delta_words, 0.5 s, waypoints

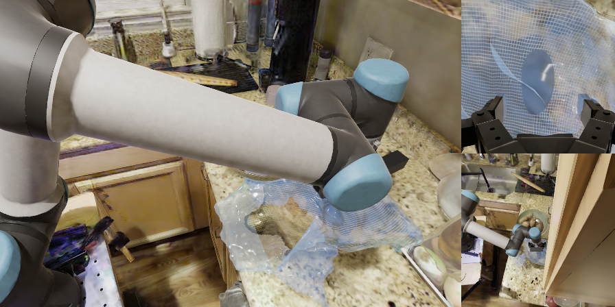R 243 490 380, 5 100 2, -90 5 -42, 68. Camera 606, 0 70 71, 100 0 0

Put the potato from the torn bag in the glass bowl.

R right 7 down 87 away 9 tipnear 1 cw 2 tipleft 3 close 1
